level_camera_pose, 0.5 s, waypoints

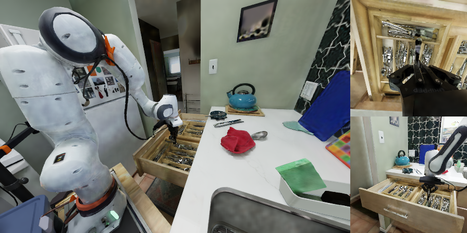R -48 472 605, -1 100 0, 33 1 94, 9. Camera 396, -4 41 91, 100 10 0
R488618401499600500533501594009

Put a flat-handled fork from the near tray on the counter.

R494580398501600500534500594001
